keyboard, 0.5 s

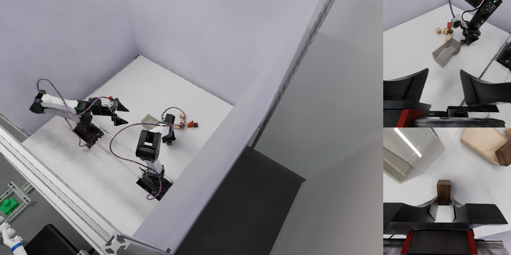R -152 1276 676, -9 94 32, 97 1 23, 30. L -412 1144 788, 96 26 10, 11 -1 -99, 90. Camera 1301, 0 85 52, 100 0 0

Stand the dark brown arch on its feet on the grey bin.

R> a21 r96 w20 q13 x6
